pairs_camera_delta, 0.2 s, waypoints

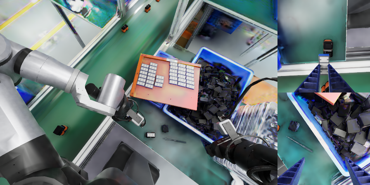R 315 193 530, -14 -5 99, 93 -36 11, 80. L -66 107 633, 12 37 92, -61 76 -23, 17. Camera 756, 0 -30 -95

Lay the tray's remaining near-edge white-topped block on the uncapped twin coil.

R: rotation rx=+0.0 ry=+0.0 rz=-0.1 grip=+1 | L: position x=-9 y=+12 z=+20 rotation rx=-0.3 ry=+0.0 rz=+1.0 grip=-6
